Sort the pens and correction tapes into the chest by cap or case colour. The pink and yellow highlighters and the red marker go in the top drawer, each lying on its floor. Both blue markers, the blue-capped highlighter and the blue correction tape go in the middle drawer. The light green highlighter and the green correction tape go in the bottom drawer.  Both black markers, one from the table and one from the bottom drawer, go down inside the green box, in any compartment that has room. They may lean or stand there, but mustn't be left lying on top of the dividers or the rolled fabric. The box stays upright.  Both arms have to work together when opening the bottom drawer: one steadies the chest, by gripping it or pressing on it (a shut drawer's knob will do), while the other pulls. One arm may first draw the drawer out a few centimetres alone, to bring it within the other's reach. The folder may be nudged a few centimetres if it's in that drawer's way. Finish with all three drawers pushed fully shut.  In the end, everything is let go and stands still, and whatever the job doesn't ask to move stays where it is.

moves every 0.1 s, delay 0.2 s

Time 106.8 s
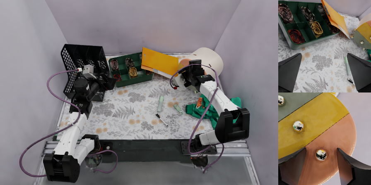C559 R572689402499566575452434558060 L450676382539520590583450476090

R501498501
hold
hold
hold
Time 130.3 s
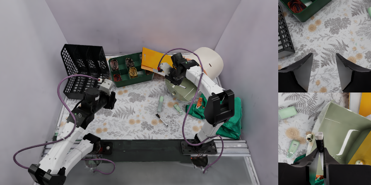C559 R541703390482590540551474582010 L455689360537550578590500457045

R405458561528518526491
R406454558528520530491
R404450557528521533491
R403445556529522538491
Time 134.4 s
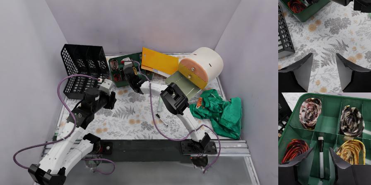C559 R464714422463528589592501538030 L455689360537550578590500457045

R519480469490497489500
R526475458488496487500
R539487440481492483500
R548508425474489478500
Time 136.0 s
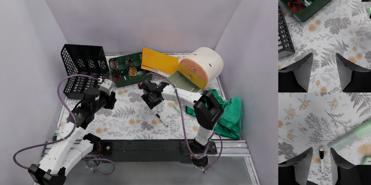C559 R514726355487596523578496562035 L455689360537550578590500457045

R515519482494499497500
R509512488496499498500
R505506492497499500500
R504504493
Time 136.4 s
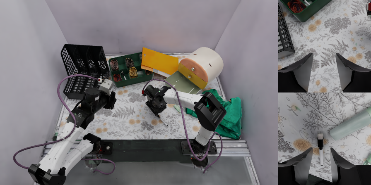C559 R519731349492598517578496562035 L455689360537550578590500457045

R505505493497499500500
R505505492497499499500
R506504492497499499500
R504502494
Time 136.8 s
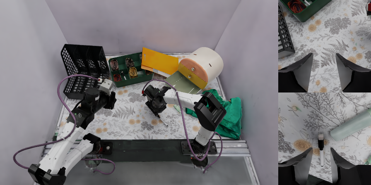C559 R519731349491598516578497563035 L455689360537550578590500457045

R503501496
R502499498
R502499499
R501498500
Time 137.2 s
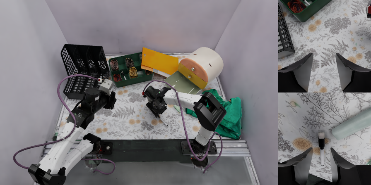C559 R520732348492599514578498563035 L455689360537550578590500457045

R501498500
R501498500
R501498500
hold
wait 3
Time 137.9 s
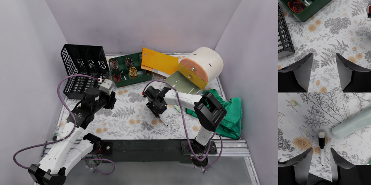C559 R520732347491599514578498563035 L455689360537550578590500457045

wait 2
R497507504501500501500
R495515506502500502500
R497518504501500501500
R500520501500500500500
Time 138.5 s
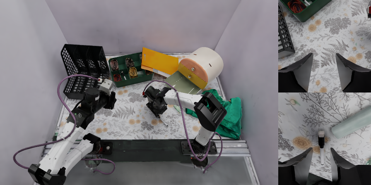C559 R520732348491599514578498563035 L455689360537550578590500457045

R500516500
R499514501
R498511502
R498510502
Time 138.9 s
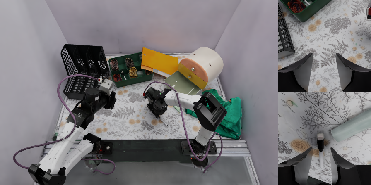C559 R521735347491599514578498563035 L455689360537550578590500457045

R498510501
R498510501
R499509501
R499506500
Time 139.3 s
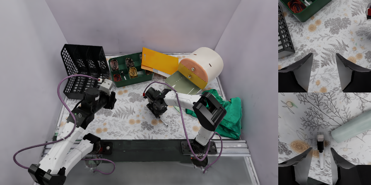C559 R520736348491599514578498563035 L455689360537550578590500457045

R499502500
hold
hold
hold
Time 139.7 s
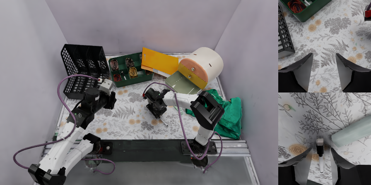C559 R520737348491599514578498563035 L455689360537550578590500457045

hold
R500500499500500500466
R500500500500500500466
R500500500500500500477
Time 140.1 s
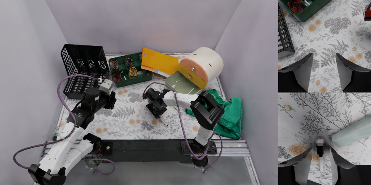C559 R520737348491599514578498563024 L455689360537550578590500457045

R501500500500500500492
R500500500500500500492
R500500500500500500492
R503483500500500498492
R505466501501500496492
R489451523510501501492
R470440548521501507492
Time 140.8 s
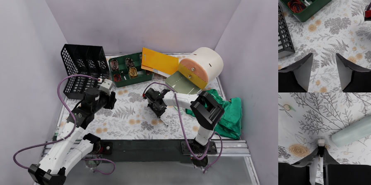C559 R521737347493599512578498563009 L455689360537550578590500457045

R455436570531503512492
R448438580536504514492
R445440584537506515492
R443443586537507515492
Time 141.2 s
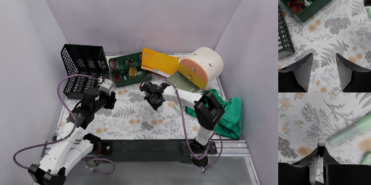C559 R511721361485594532579492560009 L455689360537550578590500457045

R443444584536508516492
R442440583536509517492
R442433582537510520492
R441427582538511522492
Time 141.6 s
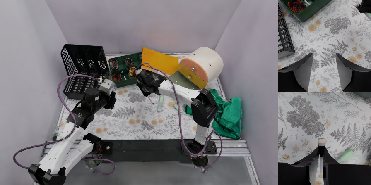C559 R496710384476578559584486552009 L455689360537550578590500457045

R443423580538513526492
R444421579538514529492
R447429575537514531492
R450436571535514533492
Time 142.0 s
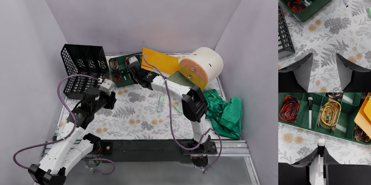C559 R480697406471551581591488541009 L455689360537550578590500457045

R461459554529512528492
R472477539522509523492
R485496521516507517492
R491504509512504513492
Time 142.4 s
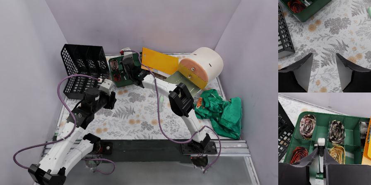C559 R467694423471525592595498531009 L455689360537550578590500457045

R495513502509503511492
R497525498506502508492
R497533496503502504492
R498538495501502502492
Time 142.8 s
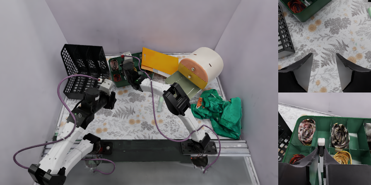C559 R467702425472518594596501529009 L455689360537550578590500457045

R498521496501502502492
R497504498503502504492
R497488501504502506492
R496484501505502506492
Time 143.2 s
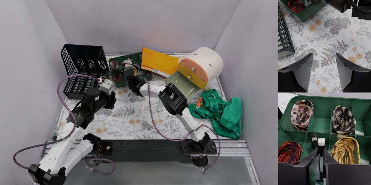C559 R467716423472523593596498529009 L455689360537550578590500457045

R497486501504502505492
R497486501504502505492
R497488500503502505492
R498490500502502504492
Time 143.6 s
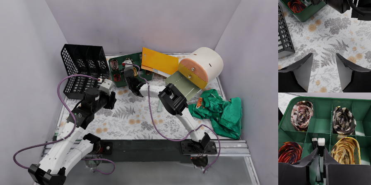C559 R467714424472520594596500528009 L455689360537550578590500457045

R498493500501501503492
R499495500
R499496500
R499497500
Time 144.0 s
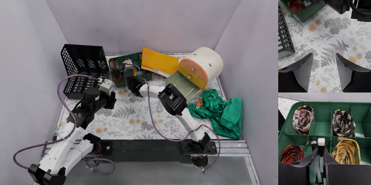C559 R467713424473518595596502527009 L455689360537550578590500457045

R499497500
R499497500
R499498500
R499498500
R499498500
R499498500
R500498500
R500498500
R499498500
R500498500
R500498500
R499498500
R499498500
R499498500500500500521
R499498500500500500521
R500498500500500500519
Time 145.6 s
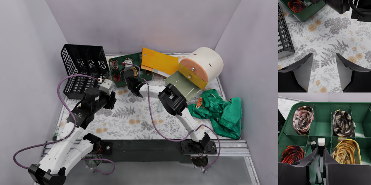C559 R466713424473518595596502527010 L455689360537550578590500457045

R500498500
R500498500
R500498500
R500498500
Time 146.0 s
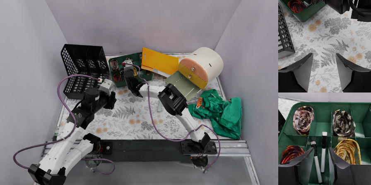C559 R466713424473518595596502527029 L455689360537550578590500457045

R504488493498500498500
R509478485496501497500
R517477477492503497500
R525479470488505498500
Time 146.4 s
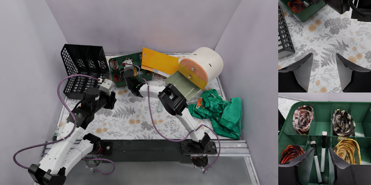C559 R467712423474520594596501527029 L455689360537550578590500457045

R543503461481510496506
R559531455474514493506
R573551449469518492508
R579557445468520492500
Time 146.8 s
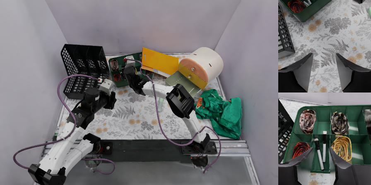C559 R473701413476529593597507523034 L455689360537550578590500457045

R582552443469522494505
R584546443472523495500
R584541442474525495505
R586540442476526494500
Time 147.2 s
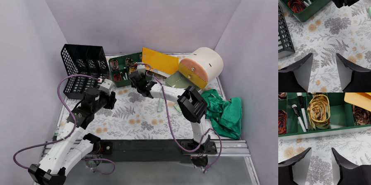C559 R491711396490555583599508507040 L455689360537550578590500457045

R585539444478527493505
R585539445479527492500
R572536455484523493500
R561534464488519494500
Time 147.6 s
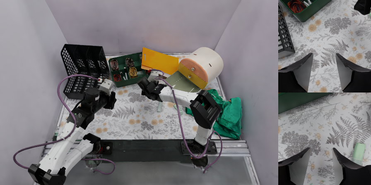C559 R511718380505571570599508485045 L455689360537550578590500457045

R545536476492513493500
R533538484494508492500
R524531491496505492500
R519524495497503493500
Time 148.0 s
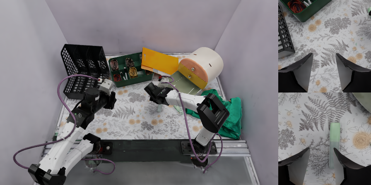C559 R522724372515577562596505472045 L455689360537550578590500457045

R516519497498503494500
R516518497498503493500
R517519496497503493500
R518519496497503493500
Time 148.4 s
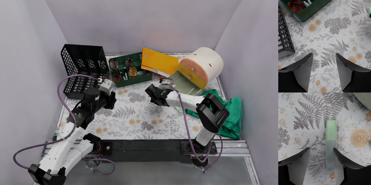C559 R523726372515577562596505471045 L455689360537550578590500457045

R516517497498502493500
R512512499499502494500
R506504501500501497500
R502499502
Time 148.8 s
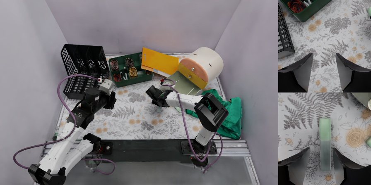C559 R526730370520578559595499469045 L455689360537550578590500457045

R500497501
R500498501
R499498501
R499498501
